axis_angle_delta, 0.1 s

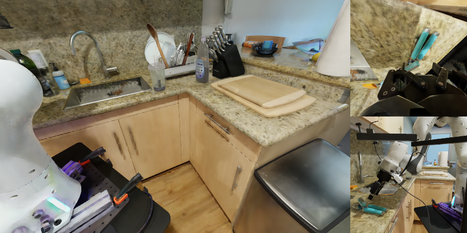R 56 598 231, 2 50 -87, -94 30 14, 89. Camera 49 -433 513, 66 52 -55, 59 -81 -6

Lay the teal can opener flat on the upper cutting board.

position: 1.3 1.2 -1.3; rotation: -0.14 -0.89 -0.42 3.3
